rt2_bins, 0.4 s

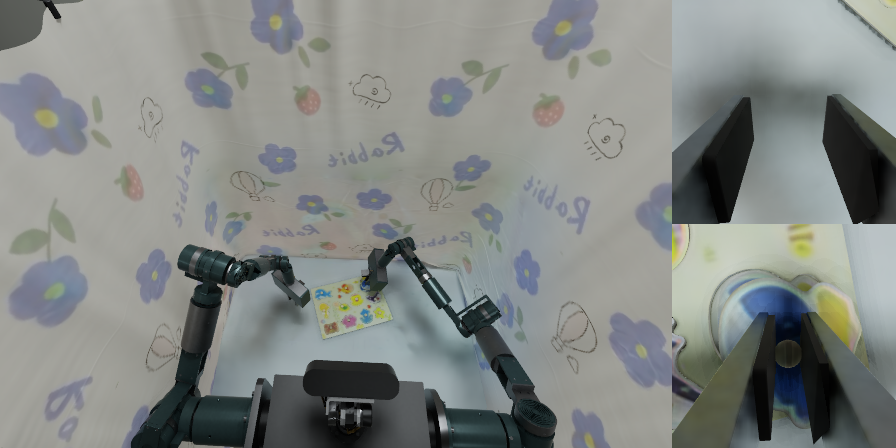R 573 -90 34, 5 24 -97, 100 6 6, 11. L 446 209 93, 0 -1 -100, -62 -79 0, 33. Camera -71 21 1251, 62 3 -79, 5 -100 0

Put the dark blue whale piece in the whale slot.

0 123 131 123 128 128 128 255 128 128 128 128 128 128 147
